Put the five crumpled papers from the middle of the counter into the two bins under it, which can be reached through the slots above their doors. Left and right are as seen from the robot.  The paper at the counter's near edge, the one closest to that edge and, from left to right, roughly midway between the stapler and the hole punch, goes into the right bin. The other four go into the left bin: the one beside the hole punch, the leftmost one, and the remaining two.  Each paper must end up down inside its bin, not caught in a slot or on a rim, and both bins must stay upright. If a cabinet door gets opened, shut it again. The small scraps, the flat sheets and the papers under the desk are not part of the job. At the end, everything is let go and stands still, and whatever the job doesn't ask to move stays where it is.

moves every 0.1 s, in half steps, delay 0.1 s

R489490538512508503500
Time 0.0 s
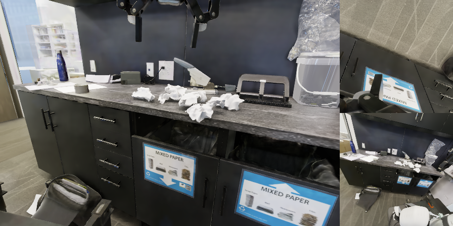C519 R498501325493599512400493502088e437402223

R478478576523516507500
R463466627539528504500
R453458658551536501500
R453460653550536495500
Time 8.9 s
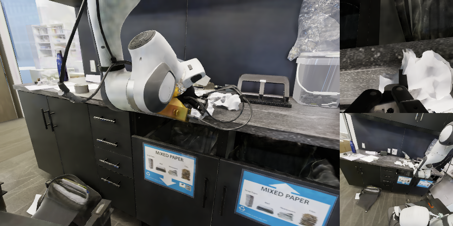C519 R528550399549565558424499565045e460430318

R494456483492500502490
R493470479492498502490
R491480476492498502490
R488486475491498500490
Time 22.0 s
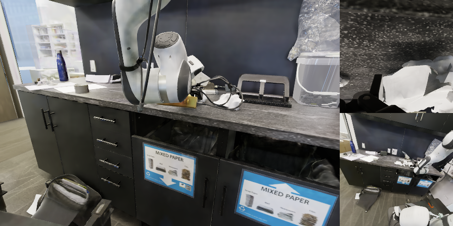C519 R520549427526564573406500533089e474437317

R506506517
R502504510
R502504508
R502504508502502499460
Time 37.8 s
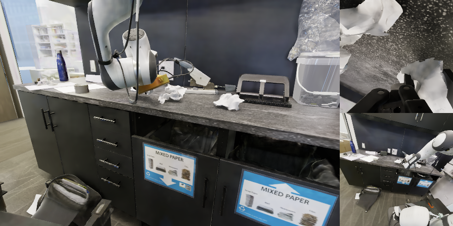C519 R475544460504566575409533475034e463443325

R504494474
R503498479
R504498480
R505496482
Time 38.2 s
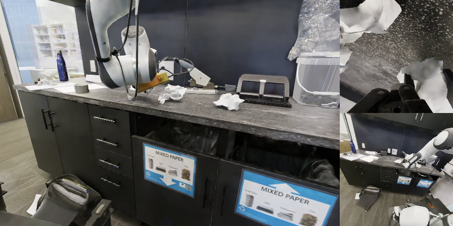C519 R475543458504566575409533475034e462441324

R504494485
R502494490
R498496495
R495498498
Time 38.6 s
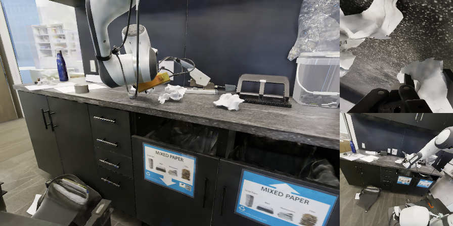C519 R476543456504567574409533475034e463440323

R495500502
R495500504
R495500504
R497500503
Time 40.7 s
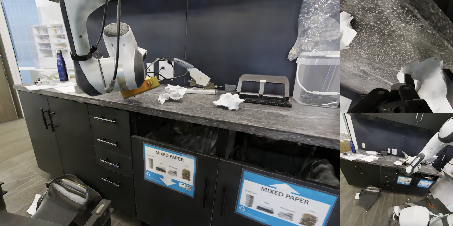C519 R463543434500564576408531474034e454430319

R474538299483510492490
R504580331478516490490
R525614361473520490490
R555642409473528493490
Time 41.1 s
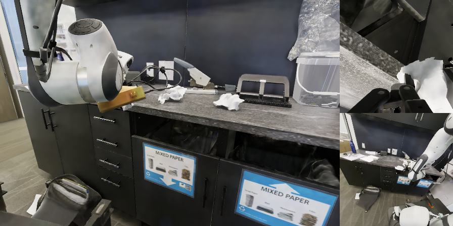C519 R458551407503571571407527477034e448424316

R578662449474534492490
R605660494481542493490
R620654531489548494490e491634581
R624624569502552495490
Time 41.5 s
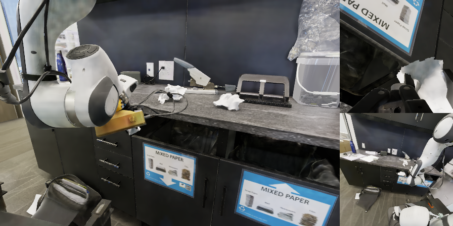C519 R470575397517579559404526493034e446436324

R625596590513552494490
R615570603523546492490
R607552609530540489490
R596538610536534488490
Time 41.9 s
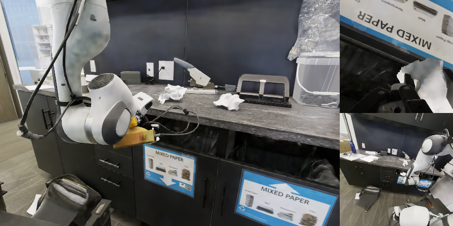C519 R485585407530575559405526516034e446451332

R588530611540528486490
R582528608540522486490
R579526605540518486490
R569524598534514489490e485646507
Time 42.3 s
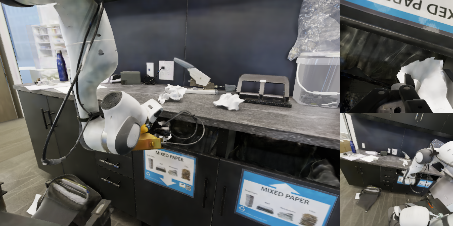C519 R497589421542563565409525533034e446468336

R560522589531510490490e488636499
R550516581525508493490
R541514576522504494490
R534512570518504496490
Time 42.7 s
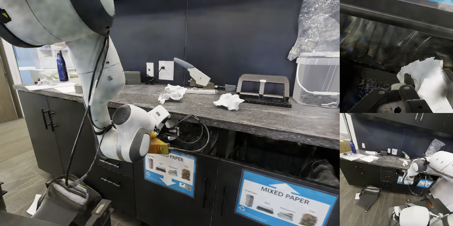C519 R506592432546553571412522541034e447484336

R533514566514502496490
R535516561510502498490
R535516557508502498490
R531516549504502500490
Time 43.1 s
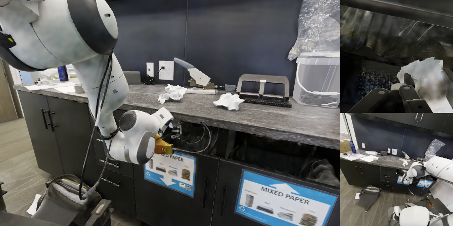C519 R509594440547548574412520542034e448494334

R527514545
R517510532
R507506521
R503504512
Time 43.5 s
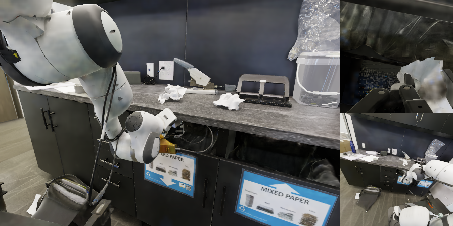C519 R512595444547547575412519543034e450500333

R504504509
R506502508500502500526
R506502508500502500526
R507502506498502501526
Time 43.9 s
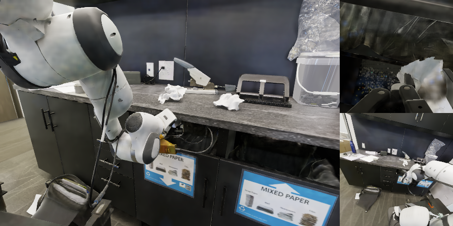C519 R512595445546546576412519543038e450501332

R506502504497502499517
R504502505497502499507
hold
R496500502
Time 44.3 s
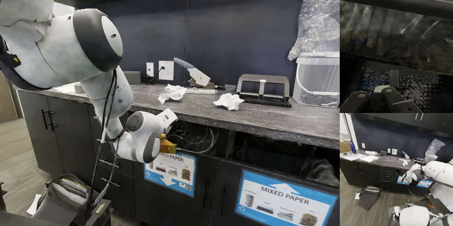C519 R513595445547547575412518544060e450501332

R494500501
R495500498
hold
hold
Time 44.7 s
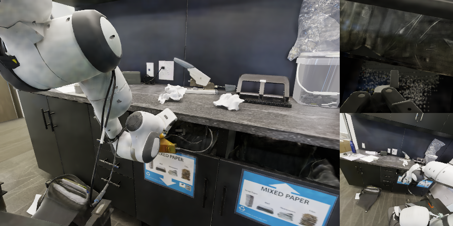C519 R512596446547547575412519543060e450502332

hold
hold
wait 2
R488498473499502507500
R477496449499504512500
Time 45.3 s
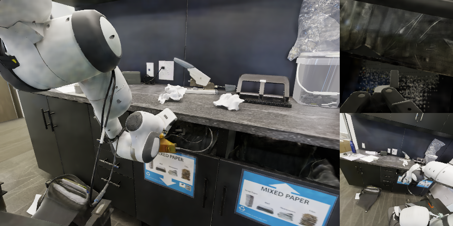C519 R513596445547547575412520543060e450501332

R459490424495504518500
R442482412494502525500
R434472409489500529500
R433464405487500530500
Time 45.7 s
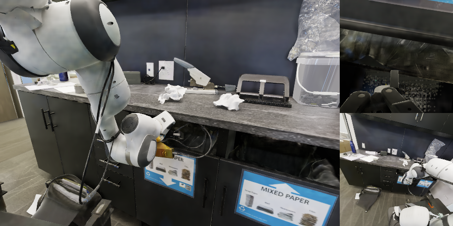C519 R509597436547551573412517545060e449494334

R427452399483498530500
R418444392479496531500
R403420384475490531500
R391396378473488532500
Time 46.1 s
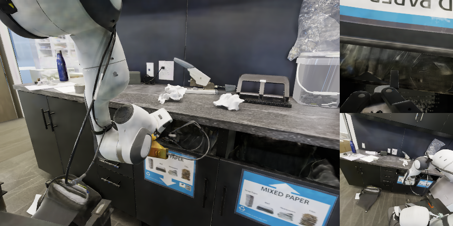C519 R502595424541561568411512543060e451475335

R387352387474484530500e500254438
R384318399477482526500e492240409
R399298438487484519500
R414290471495486513500
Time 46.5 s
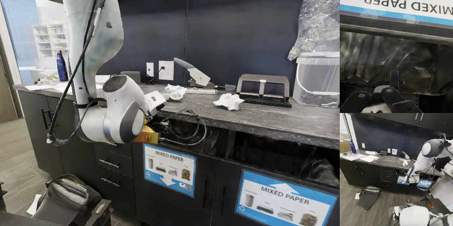C519 R491577413531571564407508536060e451449330

R434314515504488509500
R453340546509490505500
R475380575511494504500
R491412596512498501500
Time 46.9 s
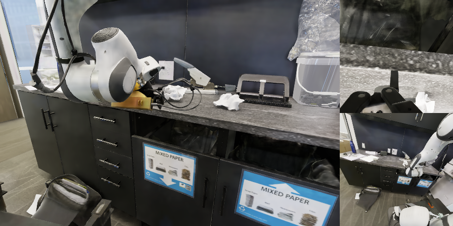C519 R485550417526569567406504533060e448428319

R503438607512502501500
R510456614512504501500
R511468610512506501500
R511478605512506501500
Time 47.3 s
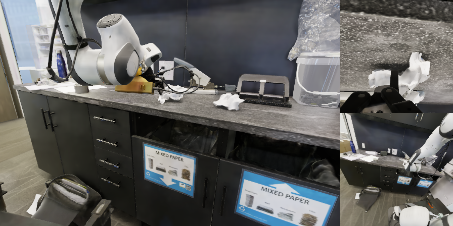C519 R486540430527566570406502534060e446426318

R505494573507504501500
R498504545
R496506524
R496502515
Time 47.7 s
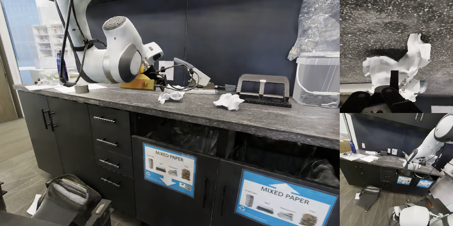C519 R487539439528565571407501536060e445429321

R496496515
R494494516
R494494516
R493494514
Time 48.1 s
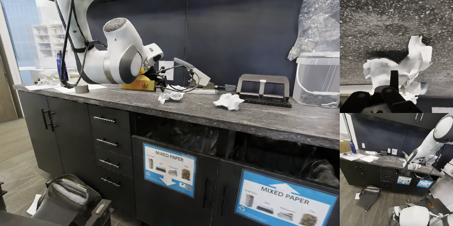C519 R487539439528565571407502536060e445430321

R493496514
R495498509
R498500505
hold
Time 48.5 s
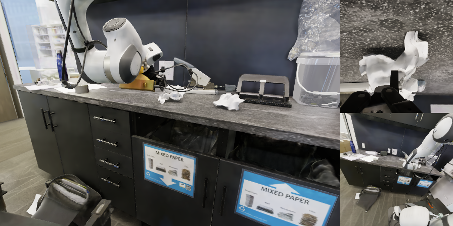C519 R486538441528564572407501536060e445431322

hold
hold
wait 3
R510526531
R520554563
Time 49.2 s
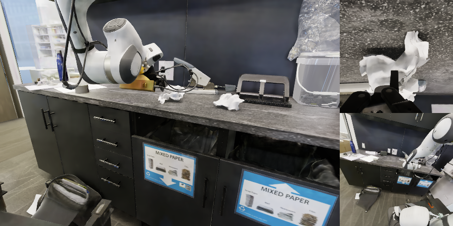C519 R487539441528564572407500536060e445432323

R531576587
R539590601501498497500
R538578588
R533562573
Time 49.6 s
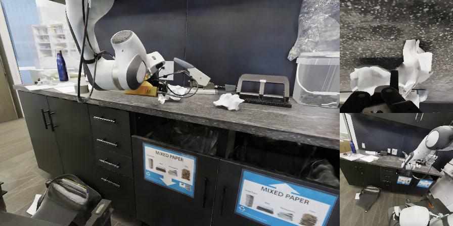C519 R489548450528565571407501536060e446441328

R525542555
R522526543
R515508524
R510496508
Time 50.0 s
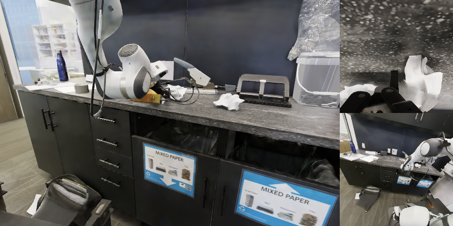C519 R492554457529564571407502536060e447452332

R507494501
R508494498
R508496498499500503460
R508496498499500503460
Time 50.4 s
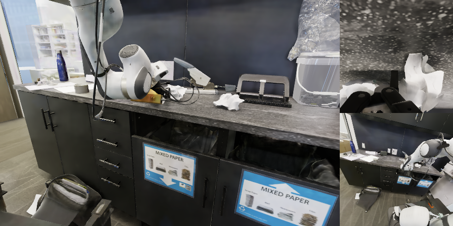C519 R492554458529563572407502536058e447453332

R507496497499500503460
R507496497498500501460
R505496498498500501466
R503496497498500501473
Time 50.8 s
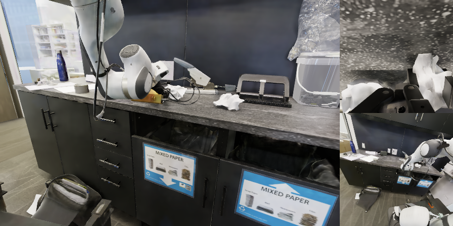C519 R493554458529563572407501536027e448453332

R499496498499500503474
R497496499499500503474
R494482492
R491470484
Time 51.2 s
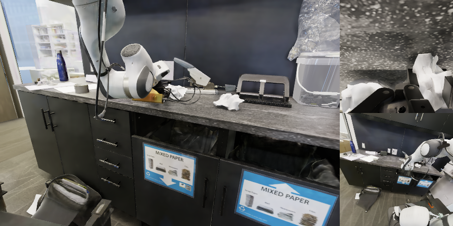C519 R493554458528564572407501536027e448452332

R488456475
R486446465
R485450463
R483458464
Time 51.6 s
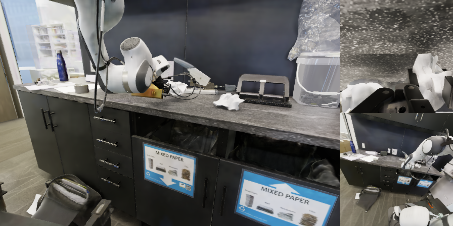C519 R493548457528563572407500536027e448448330

R485476467
R486492474
R488500479
R491504484
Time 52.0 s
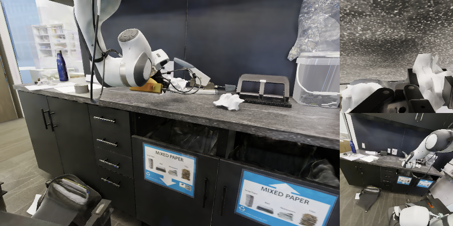C519 R492543455528564572407499537027e448442328

R490504487
R491502489
R493500490
R497498493
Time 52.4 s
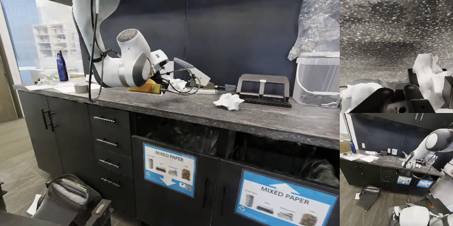C519 R491544454527564571407499536027e448442328

R503496497
R505496498
R506498499
R504500500
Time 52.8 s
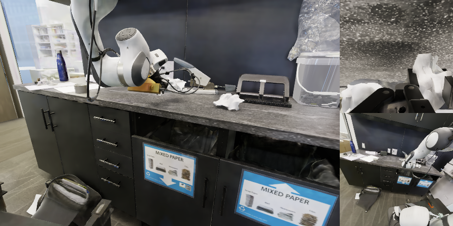C519 R491543453527565571407500536027e447441328

hold
hold
hold
R486492460
R472486418
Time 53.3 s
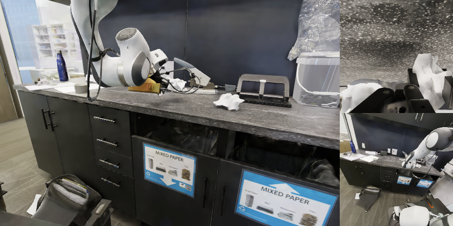C519 R491543453528565571407501536027e447440327

R450478351496498502490
R433472300493496503490
R428470276489496505490
R425472268485496507490
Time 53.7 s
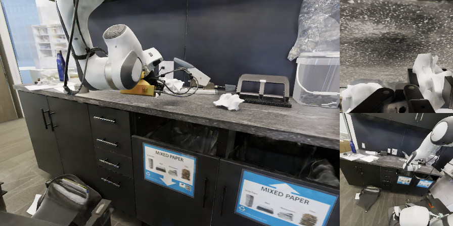C519 R486542436528564571407502535027e445431322

R425484277486496508490
R428492289486496508490
R435516305484496509490
R443534322484498509490
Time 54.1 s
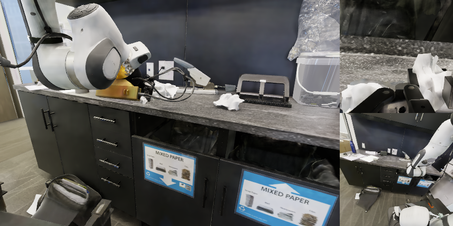C519 R476543400526571566406501535027e443417310

R456572355483498510490
R464602382481500511490
R483646435477500513490
R500682476477502513490
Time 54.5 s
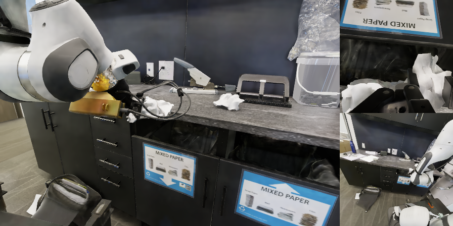C519 R471553379524578558406503534027e443415308

R526694547484502509490
R546696605490502507490
R560662664505500502490
R568628697516498497490
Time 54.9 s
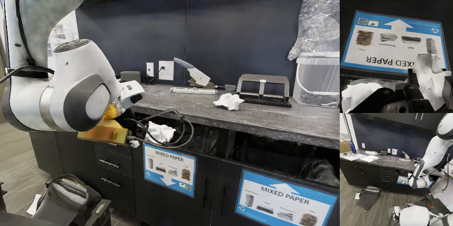C519 R475575380523584550406506534027e446430320

R567590700526498495490
R567566689532498494490
R566554672536498492490
R565548662538498491490
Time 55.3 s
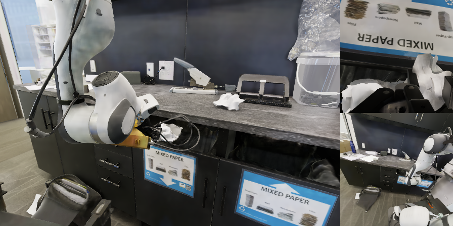C519 R485585405527577558406507534027e449449331

R563548652539496493490
R560550646539496493490
R557548634537494494490
R552544624535494495490
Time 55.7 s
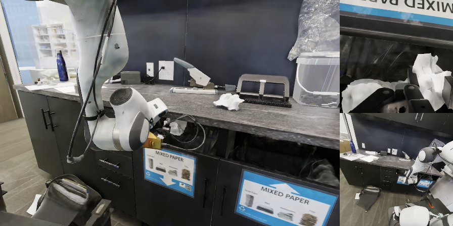C519 R495589427531564570406508534027e453467334

R542538606530492497490
R535534592526492499490
R529528579523494498490
R527526569520494500490
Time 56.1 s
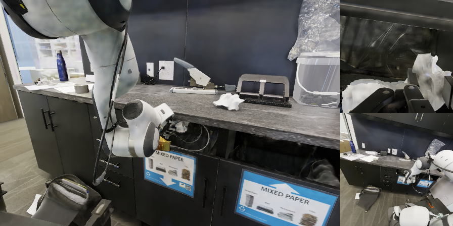C519 R500592437531557576406508532027e456480335

R522524558518494501490
R519524551514496502490
R513522534511496504490
R506520519507498506490
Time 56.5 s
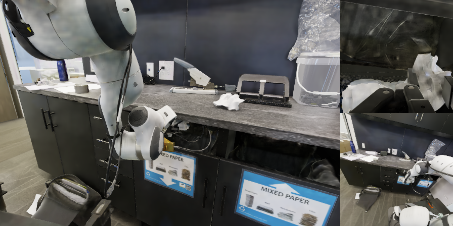C519 R503593445531550581405508531027e458490333

R503518512502498505490
R503516507502498505490
R503514507502500505526
R503516507502500505526
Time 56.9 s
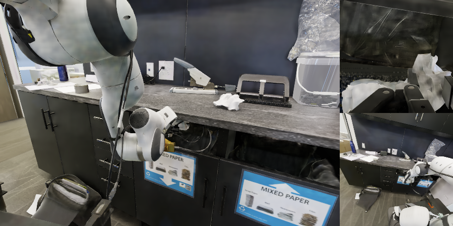C519 R503593445531550581405508531027e458492333

R502516505501500506526
R502516505501500506517e518520492
R504516505501500506507e518518492
R504510505502500505500
